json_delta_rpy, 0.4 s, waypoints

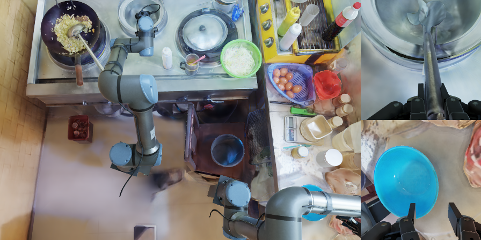R 34 -789 990, 16 32 -93, -42 -83 -36, 44. L 737 446 874, 35 22 -91, 55 -84 1, 20. Camera -72 -35 2303, 24 8 -97, 31 -95 0

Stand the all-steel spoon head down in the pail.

{"right": {"position": {"x": 0.1, "y": 0.0, "z": 0.0}}, "left": {"position": {"x": -6.2, "y": -17.8, "z": 63.1}, "rotation": {"roll": -1.6, "pitch": 0.0, "yaw": 0.1}, "grip": 0.00}}
